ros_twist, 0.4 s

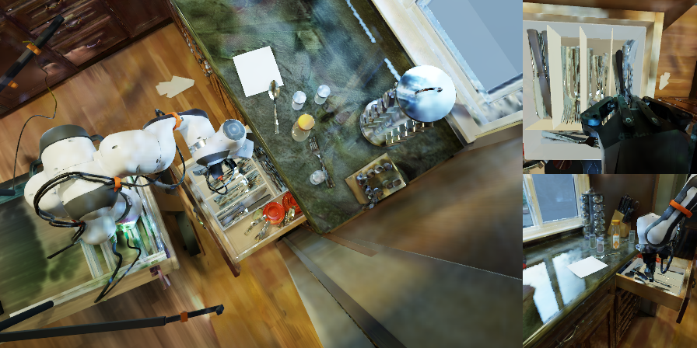R 427 26 -90, -24 -4 -97, -21 98 1, 12. Camera 498 -214 1247, 4 10 -99, 93 -37 0

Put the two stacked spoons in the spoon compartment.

twist: {linear: {x: 0.000, y: 0.000, z: -0.012}, angular: {x: -0.01, y: 0.01, z: 0.00}}
gripper: {position: 0.025}
